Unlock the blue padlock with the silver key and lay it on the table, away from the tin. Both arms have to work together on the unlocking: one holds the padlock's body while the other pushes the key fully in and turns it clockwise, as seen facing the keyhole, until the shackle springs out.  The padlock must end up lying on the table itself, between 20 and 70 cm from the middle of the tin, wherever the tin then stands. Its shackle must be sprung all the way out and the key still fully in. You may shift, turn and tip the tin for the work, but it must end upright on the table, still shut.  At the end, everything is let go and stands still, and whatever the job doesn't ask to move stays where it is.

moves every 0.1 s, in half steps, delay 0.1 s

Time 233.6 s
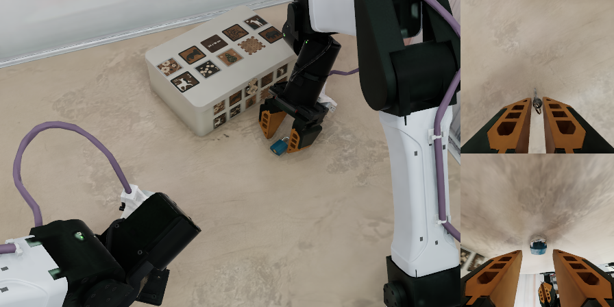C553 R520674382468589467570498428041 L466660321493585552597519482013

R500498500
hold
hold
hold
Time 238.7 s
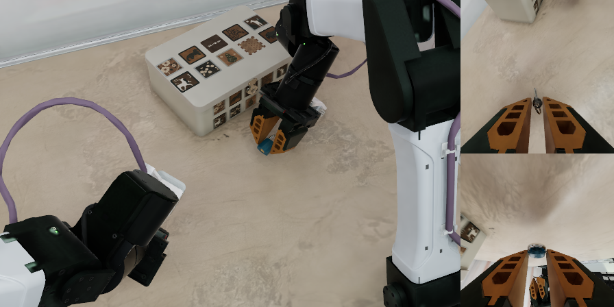C553 R512666374459586469573510432022 L469655332507577564585529455013

R395404462533480541490 L542430575542562495500
R394404464531482540490 L549434574542560495500
R395406460528488537490 L562444580536552493500
R397410455523492533490 L572458588530542493500
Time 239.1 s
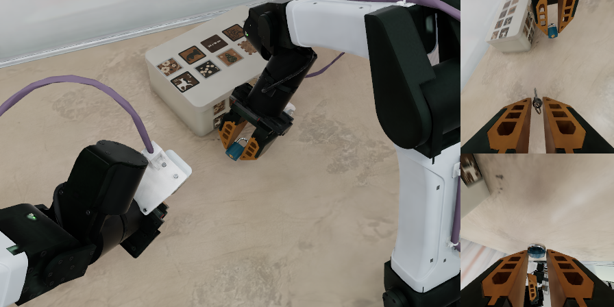C553 R499659366452584473577525442022 L472649342523568570570538440013

R426422469518496527490 L560464571524530491500
R449432489516498522490 L543458548521520488500
R471442505513500519490 L524454529519512487500
R479446506513500517490 L518456527517508487500
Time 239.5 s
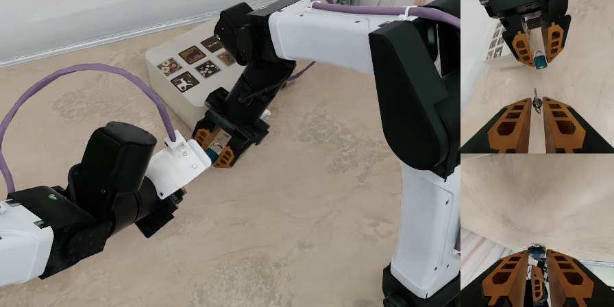C553 R490655361449582475577531445022 L478650349531565569561541433013

R481446506513498517490 L514456526516506489500
R482446504513498517490 L514458526515504488500
R482450502511498516490 L511462523514502490500
R487462502508498513490 L509472516510502491500
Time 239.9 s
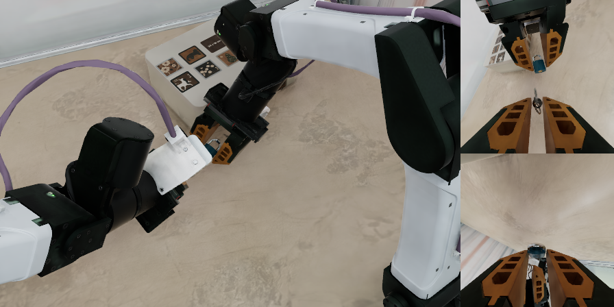C553 R489652361446581477576535445022 L479647350534562570561542433013

R489480501504498508490 L506482508506502494500
R493494502 L503490503
R495498503 L502494501
R495498503
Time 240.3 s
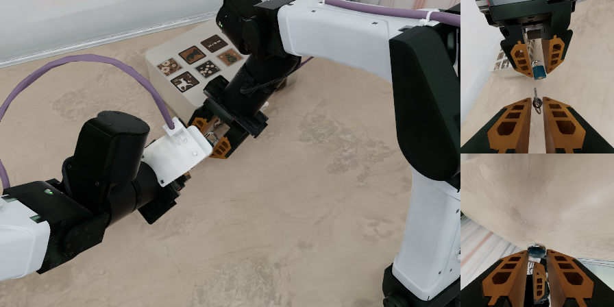C553 R488649361443579479575539446022 L480645352537559572562543434013

R497498503
R497498503
R499500504
hold
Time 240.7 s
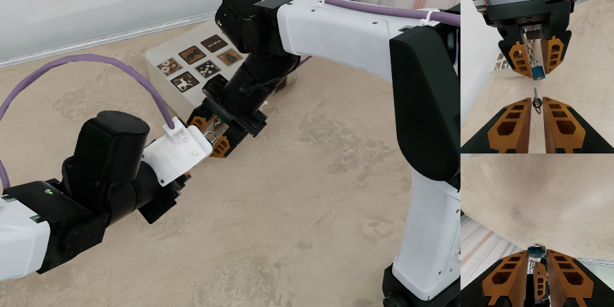C553 R488648361442579479574540447022 L480645352537559572562543434013

hold
R500504500
R500504500
hold
R500504500
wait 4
L504502501
L509504505499496502500
L512506508
L514514509499494504500
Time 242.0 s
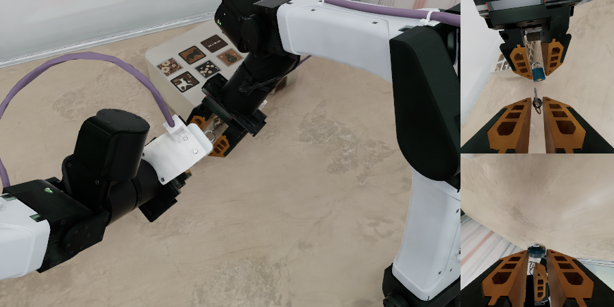C553 R488648362442579479574540447022 L480644353537558573562543434013

L509528503496494505500
L511540504494494506500
L511544506491492508500
L508538507494492506500
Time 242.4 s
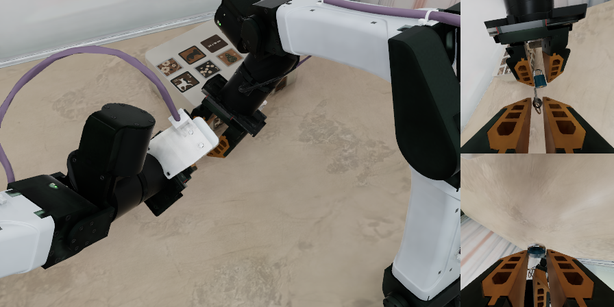C553 R488648362443579479575540447022 L482642354537556574562544435013

L506534502494492506500
L501534498492492506500
L498534499492492504500
L498536499492494506500
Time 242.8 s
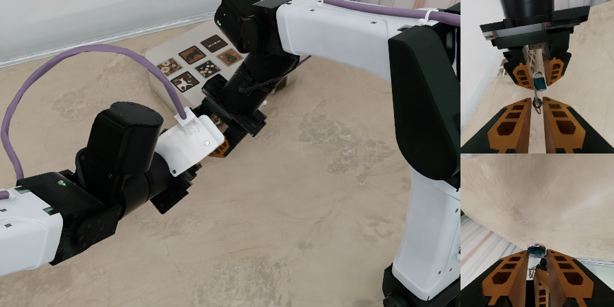C553 R488648362443579479575540447022 L484642355537556574562545436013

L497540497492494506500
L497534497492496506500
L497522495495496503500
L497510497
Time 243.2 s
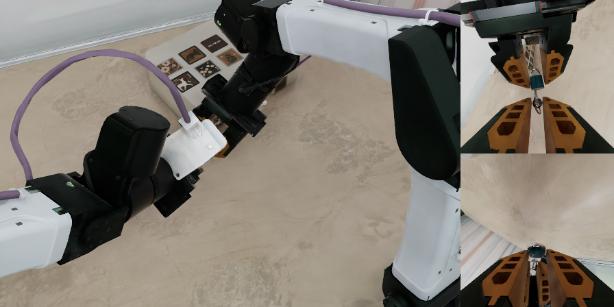C553 R488648362443579479575540447022 L484645355534558574563544436013

L497506497
L499506497
L499506497
L499506497
